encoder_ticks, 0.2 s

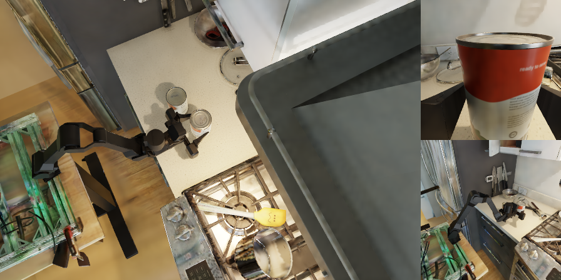R joints -27 127 62 59 -23 2, 533 -195 114, 99 -7 -10, -8 -99 -8, 71. Camera 289 -611 1466, 17 24 -95, 82 -57 0
1742,3495,2756,2717,1789,2075,71

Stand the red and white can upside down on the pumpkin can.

1750,3390,2686,2733,1790,2164,30
